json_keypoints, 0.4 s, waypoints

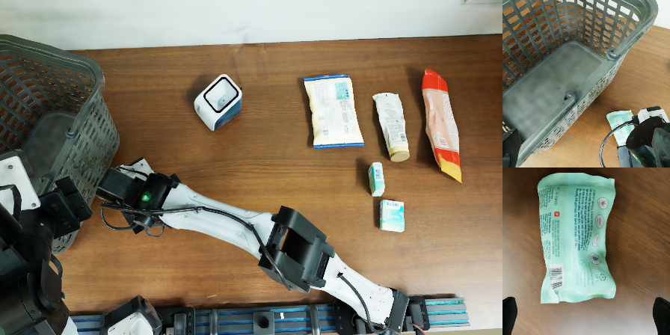R 262 233 86, 31 20 -93, 53 -85 -1, 90. L 199 339 375, 73 29 -62, 37 -93 0, 89. Camera 15 30 919, 36 -2 -93, -5 -100 0
{"right": {"points": [225.4, 209.2, 197.4, 233.2, 279.8, 86.0, 291.4, 186.0, 85.3]}, "left": {"points": [111.8, 304.5, 450.0, 219.2, 288.2, 375.3, 179.2, 390.1, 375.6]}}

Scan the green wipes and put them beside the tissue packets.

{"right": {"points": [228.9, 221.3, 183.8, 239.3, 291.4, 72.3, 297.5, 197.4, 73.4]}, "left": {"points": [111.7, 304.6, 449.8, 219.1, 288.1, 375.0, 179.1, 390.2, 375.4]}}
